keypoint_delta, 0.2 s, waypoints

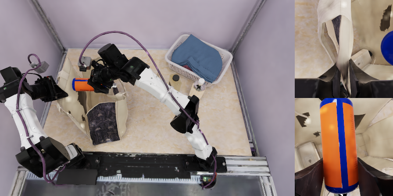R -226 669 437, -83 56 9, 5 -9 100, 55. L -381 709 414, 38 67 63, 90 -42 -9, 13. Camera 965, -1 88 48, 100 1 0

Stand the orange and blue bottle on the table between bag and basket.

R546451485502497552501501474 L500500500489505501511494499
